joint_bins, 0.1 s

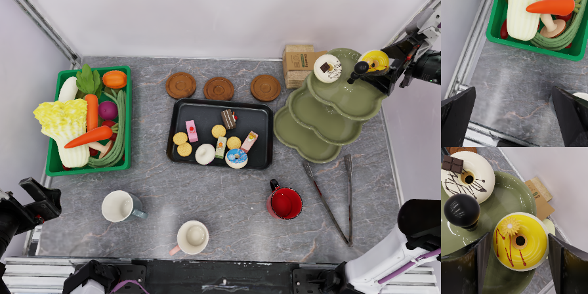R joints -20 123 132 -57 -56 -60, 525 -359 287, 62 67 -40, 78 -57 26, 67. L joints 40 42 52 -49 15 13, 195 420 222, 73 28 -62, 35 -94 0, 92. Camera 150 2 766, 31 0 -95, 2 -100 0

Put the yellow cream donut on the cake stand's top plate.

128 128 128 128 128 128 219 128 128 128 128 128 128 254
